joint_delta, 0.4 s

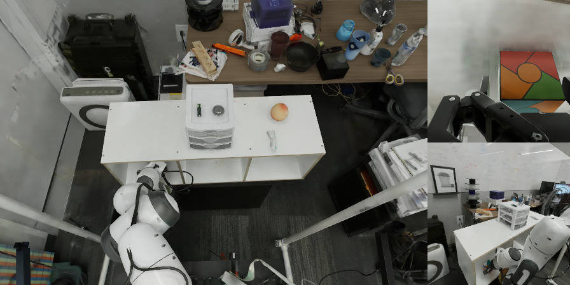R joints 36 89 -11 -79 15 199 11, 642 282 26, 53 11 -84, -20 98 0, 84. Camera 128 -20 1315, 46 0 -89, 0 -100 0

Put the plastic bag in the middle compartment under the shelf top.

R499499502498499506499500
